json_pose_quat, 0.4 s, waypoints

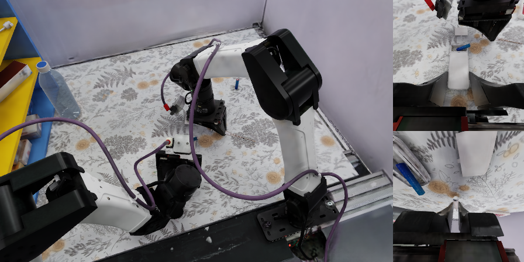R 297 -209 24, -8 -14 -99, 81 -59 2, 12. L 225 -69 23, 86 -37 -36, -40 -92 0, 54. Camera -137 3 702, 55 -17 -82, -31 -95 0
{"right": {"position": [0.297, -0.209, 0.024], "rotation": [0.044, 0.888, 0.453, -0.069], "gripper": 0.012}, "left": {"position": [0.225, -0.069, 0.023], "rotation": [0.116, 0.806, -0.169, 0.555], "gripper": 0.054}}

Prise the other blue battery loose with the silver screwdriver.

{"right": {"position": [0.286, -0.220, 0.014], "rotation": [0.048, 0.890, 0.441, -0.103], "gripper": 0.000}, "left": {"position": [0.225, -0.073, 0.023], "rotation": [0.125, 0.805, -0.176, 0.552], "gripper": 0.040}}
